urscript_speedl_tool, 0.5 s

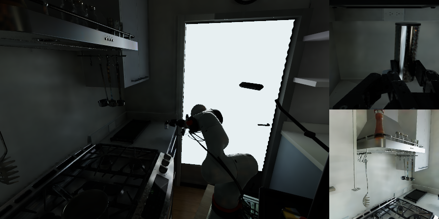R 22 557 1394, -98 1 21, -21 0 -98, 31. Camera 694, 0 30 96, 100 0 0

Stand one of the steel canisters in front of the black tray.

speedl(in_tool([0.089, -0.014, -0.003, 0.00, 0.00, 0.00]), a=5)
rq_move(255)
